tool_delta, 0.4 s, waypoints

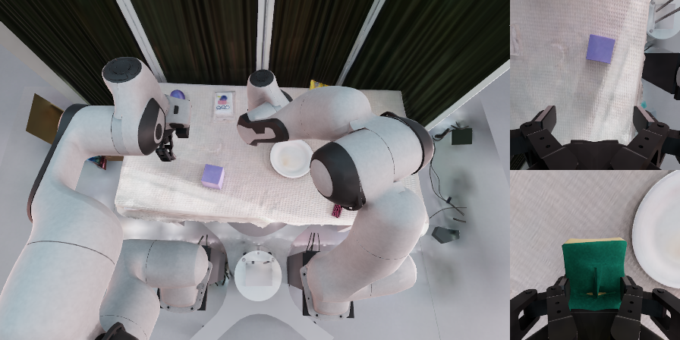R 29 985 509, 2 100 1, 60 -1 -80, 49. L -231 743 345, 2 100 2, -2 2 -100, 85. Camera 1060, 1 94 33, 100 -1 0

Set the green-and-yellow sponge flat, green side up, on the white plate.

R513559496500498481467
